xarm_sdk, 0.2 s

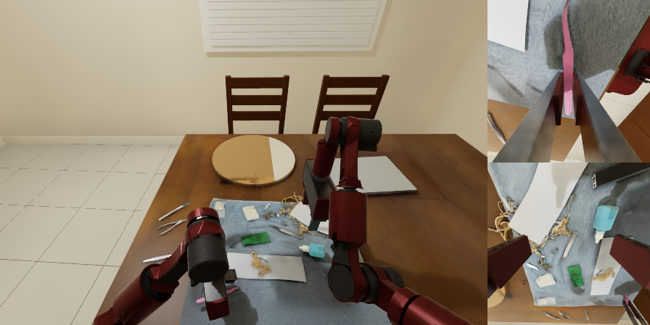R 546 -197 112, 1 1 -100, -100 3 -1, 92. L 351 74 41, 0 0 -100, -97 -25 0, 9. Base. Camera 91 0 662, 79 0 -61, -1 -100 -1
right.set_servo_cartesian([546.1, -196.7, 112.1, -179.6, 0.4, -91.9])
right.set_gripper_position(846)
left.set_servo_cartesian([350.9, 73.8, 41.5, 180.0, 0.2, -75.4])
left.set_gripper_position(86)
base.move(0.0, 0.0, 0.0)

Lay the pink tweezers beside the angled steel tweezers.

right.set_servo_cartesian([546.2, -196.9, 112.0, -179.6, 0.3, -91.9])
right.set_gripper_position(847)
left.set_servo_cartesian([349.8, 73.4, 52.4, 179.8, 0.3, -75.0])
left.set_gripper_position(0)
